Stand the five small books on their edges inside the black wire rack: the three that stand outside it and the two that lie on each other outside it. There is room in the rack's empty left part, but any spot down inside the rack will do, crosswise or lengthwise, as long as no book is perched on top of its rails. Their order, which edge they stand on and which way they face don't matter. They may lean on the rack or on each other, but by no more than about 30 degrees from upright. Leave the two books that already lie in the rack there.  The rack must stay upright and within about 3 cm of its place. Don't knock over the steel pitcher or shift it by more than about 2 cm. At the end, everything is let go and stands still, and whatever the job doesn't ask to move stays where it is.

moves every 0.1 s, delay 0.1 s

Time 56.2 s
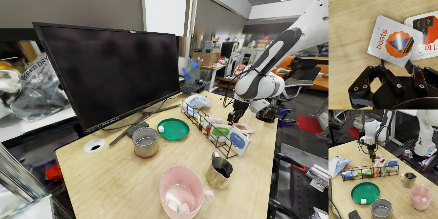C531 R609612391500600500415499448058e624456322

R519499490501503500500
R520499489
R521499488501503500500
R522498488
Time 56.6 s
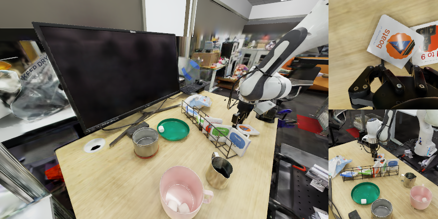C531 R614612387500600500413500450058e626455321

R522498488501503501500
R522498488501503501500
R522498488501505500500
R521498488501506500500
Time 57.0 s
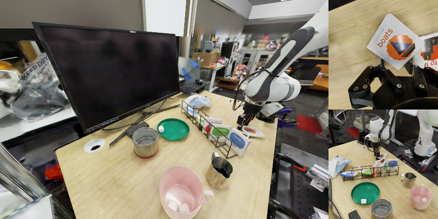C531 R620612384499600500412499453058e629453320

R520498487501508500500
R521498488501510500500
R521498487501511500500
R521498487501512500500
